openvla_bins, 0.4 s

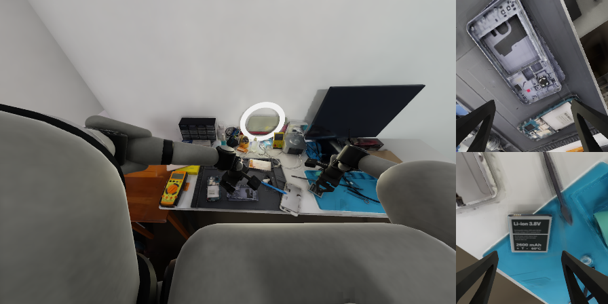R 437 155 632, 0 71 70, 69 -51 52, 73. L 31 147 618, 3 71 71, -57 59 -57, 85. Base. Camera 617, -1 -70 -71

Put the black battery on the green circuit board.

128 128 128 128 128 128 210 96 120 129 128 182 185 246 128 128 128
